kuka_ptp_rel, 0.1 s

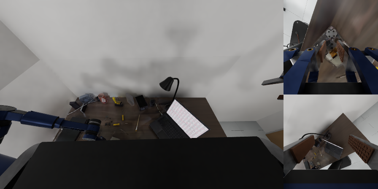R joints 94 -64 -152 -72 -145 -100, 253 -513 564, 54 12 -83, -54 -71 -45, 75. L joints 53 55 -106 142 -58 -34, 140 295 33, -1 1 -100, 86 51 0, 26. Torso joints 238. Base. Camera 21 2 861, 62 2 -78, -2 -100 -4

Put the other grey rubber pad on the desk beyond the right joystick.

L: PTP_REL {A1 0.55, A2 0.00, A3 0.40, A4 0.46, A5 0.40, A6 0.09}
L: GRIP(27.1)
